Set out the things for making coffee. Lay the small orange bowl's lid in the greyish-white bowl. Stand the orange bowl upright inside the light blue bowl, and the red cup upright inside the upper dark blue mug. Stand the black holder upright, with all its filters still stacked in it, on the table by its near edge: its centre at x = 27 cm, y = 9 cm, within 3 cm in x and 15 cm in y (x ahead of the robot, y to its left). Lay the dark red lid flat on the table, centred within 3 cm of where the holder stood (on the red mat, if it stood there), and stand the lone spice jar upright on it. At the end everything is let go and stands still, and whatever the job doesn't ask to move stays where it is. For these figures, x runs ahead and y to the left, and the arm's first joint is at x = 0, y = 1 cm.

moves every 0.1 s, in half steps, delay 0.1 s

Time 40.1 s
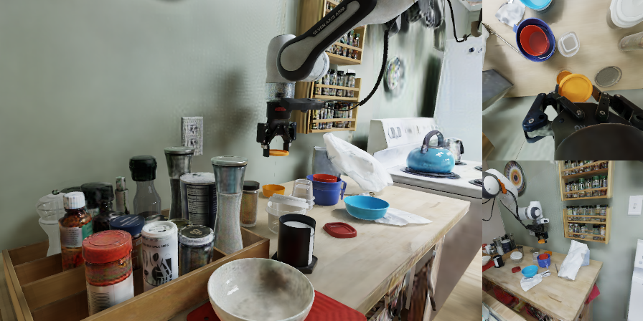C511 R528539474500600503419502442079e617426407

R509446393493502501490
R509454390493500501490
R512460390493500501490
R512466390493502501490
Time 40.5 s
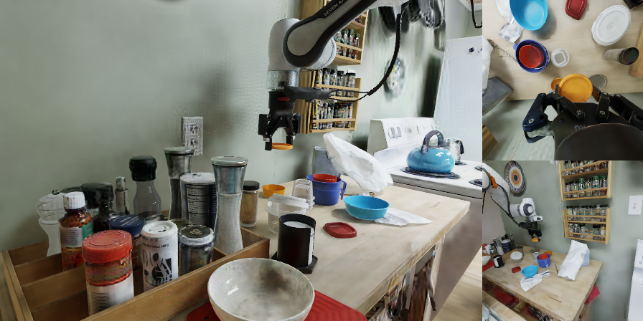C511 R528533460500600503419502442079e621420399

R511468389493502501490
R509470390493502501490
R507470390
R505470391
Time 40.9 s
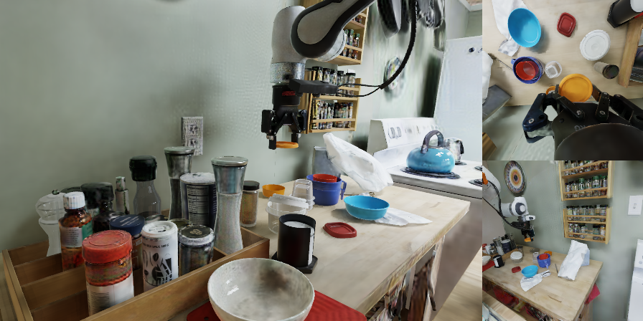C511 R529530446501600502419502442079e625416391

R503468392
R502468393
R499468393
R496468393
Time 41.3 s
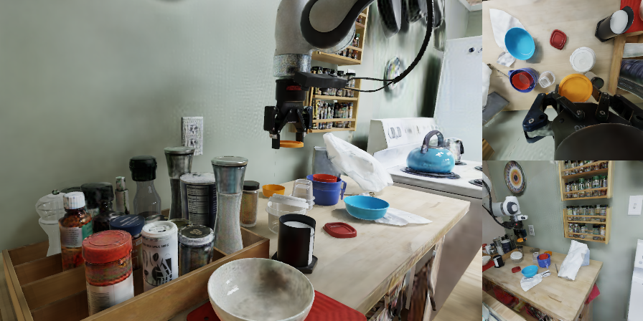C511 R529527431501600502419502442079e629413385

R495468394
R492468394
R492468394
R489468393
